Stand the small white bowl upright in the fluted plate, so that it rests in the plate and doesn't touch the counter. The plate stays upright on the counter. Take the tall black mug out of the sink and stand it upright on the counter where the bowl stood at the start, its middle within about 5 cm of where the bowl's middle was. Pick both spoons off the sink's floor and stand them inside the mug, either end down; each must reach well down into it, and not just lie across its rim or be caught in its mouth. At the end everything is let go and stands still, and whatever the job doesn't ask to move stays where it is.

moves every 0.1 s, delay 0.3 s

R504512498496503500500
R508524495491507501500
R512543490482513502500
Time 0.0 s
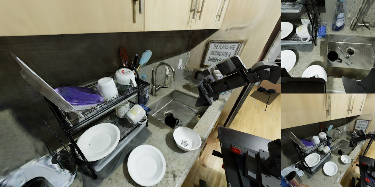C531 R575585361444568547565501576074

R516562484474517503500
R516573479468520504500
R515576474465522506500
R513570474466521507500
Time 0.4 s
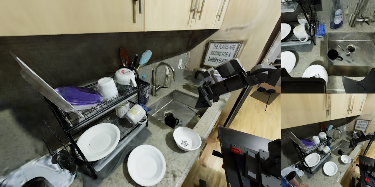C531 R576591360446570547571508570074

R511565475468520506500
R508553479473515504500
R506543480477512503500
R504529485484507502500
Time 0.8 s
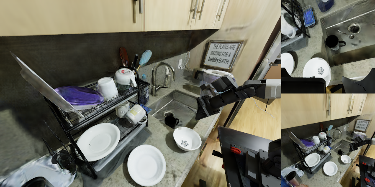C531 R581611355450578537582530548074

R504521487489504500500
R504517490492502499500
R506516491493501498500
R506517491493501498500
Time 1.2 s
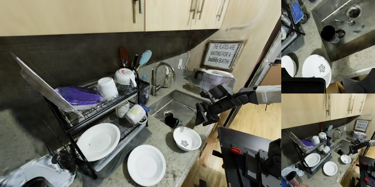C531 R581619352450581529585541533074

R507517491494501497500
R505514492495501498500
R503507496497500499500
R501503498
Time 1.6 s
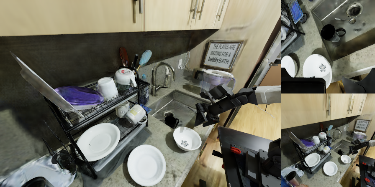C531 R581620352449581528585542531074

hold
hold
hold
R496510498500500500464
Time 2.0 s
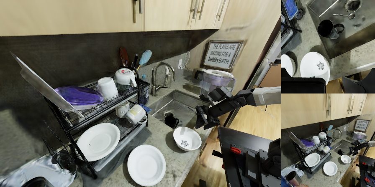C531 R583623350451583525586542529074

R491520495500500500464
R488531492499500499478
R487536489
R489529491499501497500
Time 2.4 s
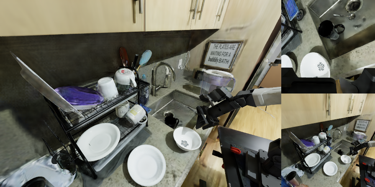C531 R582625350450583526585543529048

R493522493500501497500
R496511497
R498505499
hold
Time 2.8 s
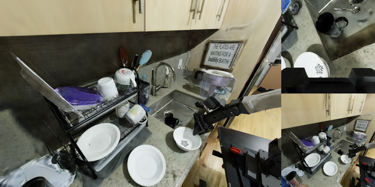C531 R578635348449583524585544529036

hold
R498500499
R498500499
hold
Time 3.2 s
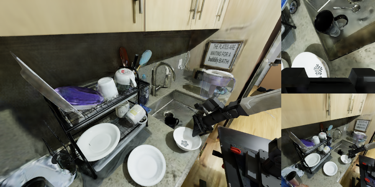C531 R577637348450583524586543528036

hold
hold
hold
hold
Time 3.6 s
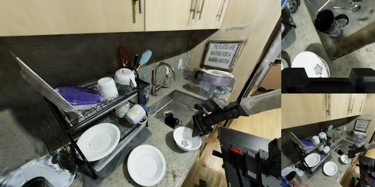C531 R577637347451583524586543529036

R499499501500500500464
R499499501500500500464
R499499501500500500479
hold
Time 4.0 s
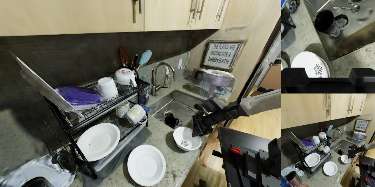C531 R577637347451584525586542529028

hold
hold
hold
hold
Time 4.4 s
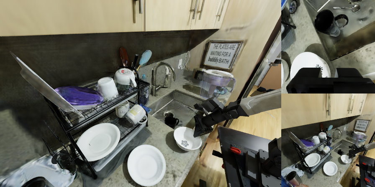C531 R577637347451583525586543528005

R496482504502499502496
R492464507504499504496
R479450501504500505496
R465440496503500507496
R446440487502501510496
R439447481500503510496
R437457475498505509496
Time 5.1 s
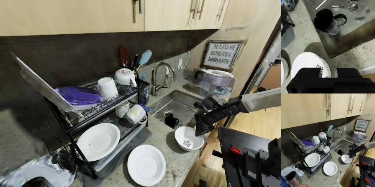C531 R577632346455587522588538529004

R437467474497506507496
R438477473497507505496
R437481473498508505496
R435490473499508504496
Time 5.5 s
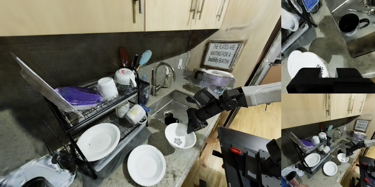C531 R558618338450584522585542533004

R435496473500508503496
R440503477501507503496
R445506480501506503496
R456504487501506503496
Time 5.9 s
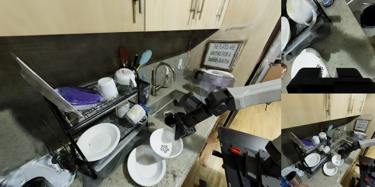C531 R538617326451585521585541533004

R464500491500506503496
R477494497500505504496
R485489500499504505496
R490486502499504506496
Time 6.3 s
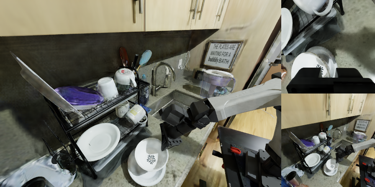C531 R523623318454586523587538533004

R490486501499503506496
R490486501499503506496
R491486500499502505496
R491487500499502505496
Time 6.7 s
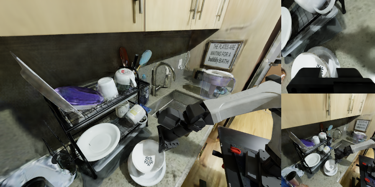C531 R521624318455586525588537531004

R493489500499501504496
R496493500
R498495500
R499495500
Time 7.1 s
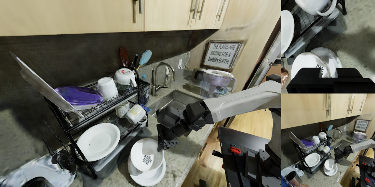C531 R519623318453585525587539529004

R500497500
R500498500
R500498500
R501498500
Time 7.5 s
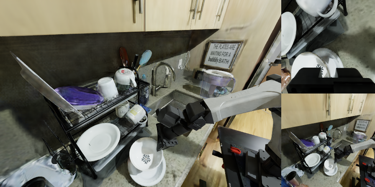C531 R518622318453584525587540529004

R500498500
R500498500
R500498500
R500498500
R500498500
hold
R500498500
R500511500
R500524500
R503536500
R513550499499500494496
R516553498499500492496
R514550498499500492496
R515544498499500491496
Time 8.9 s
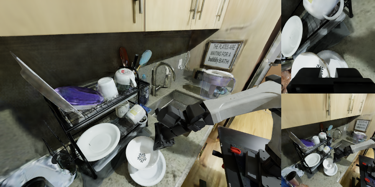C531 R515622319446580526584547529004

R515539498499500491496
R514534499499500492496
R514533499499500492496
R514534498499500492496
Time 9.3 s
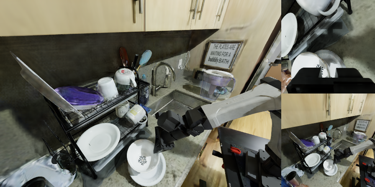C531 R515627319446580526584547529004

R514533498499500492496
R513529499499500492496
R508517499500500495496
R502505500
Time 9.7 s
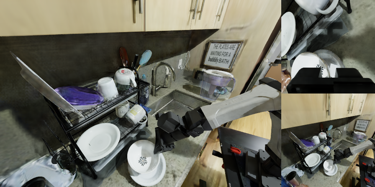C531 R516630319447581526584545529004

hold
hold
R501499500500500500516
R501499500500500500516
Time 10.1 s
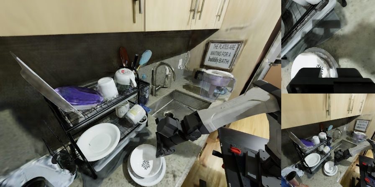C531 R518636318452584526587541529004

R501499500500500500515
hold
hold
hold
hold
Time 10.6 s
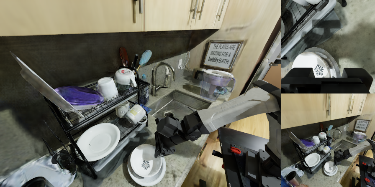C531 R518636318452584526587541529020

R497478501500500503500
R493456502501500506500
R495439503501503506500
R492422505501505507500
R503437524499517504500
R515461544499528500500
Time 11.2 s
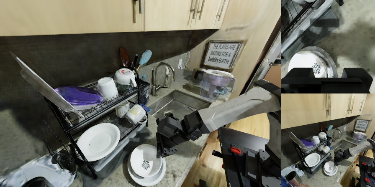C531 R521634318455586525588537529020

R529489561499534495500
R534503573500536494500
R534507575501534495500
R537513572500531493500
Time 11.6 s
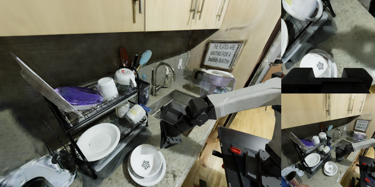C531 R526621323463589528593534515020

R541519568499530491500
R542525567499529490500
R540527567499528490500
R537523568500528491500
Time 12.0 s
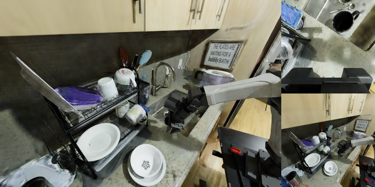C531 R539623345483591536595526481020

R531518564501525493500
R526516559502523494500
R520514546502518495500
R514512536502514496500
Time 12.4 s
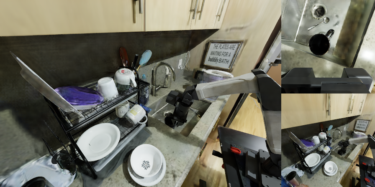C531 R554632365506594534587512452020

R507507523502509498500
R501503515502505499500
R499500510502503499500
R499500509502502499500
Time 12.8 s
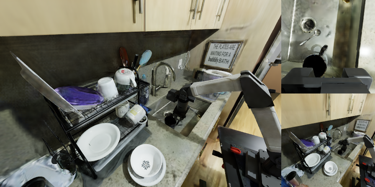C531 R561637378517593531577507437020

R500501509
R500502509
R500502507
R501501505
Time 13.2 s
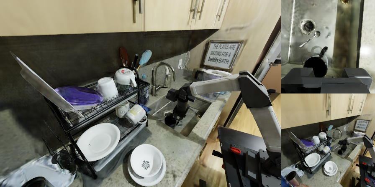C531 R562637379518593531576507436020

R501500503
hold
hold
hold
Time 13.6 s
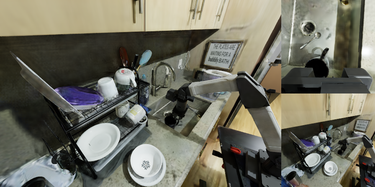C531 R561637380519593532576507435020

hold
R503516497499500499530
R506532496498500498530
R505543497498500498517
R506548496497500497500
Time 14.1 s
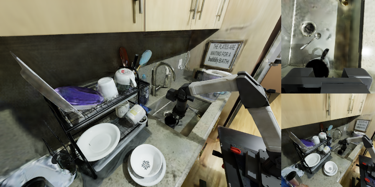C531 R561637381519593533575508435027

R504538497
R501525498499499499500
R502513498
R503508497
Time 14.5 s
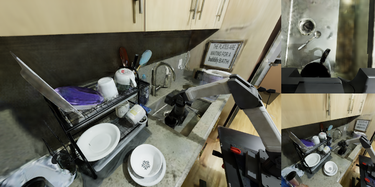C531 R560648382519593533575508434050

R505507495
R505508495
R505507495
R505507495
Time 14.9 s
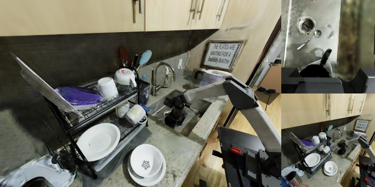C531 R559651383518592534575509434050

R505507495
R504505496
R502502498
hold
hold
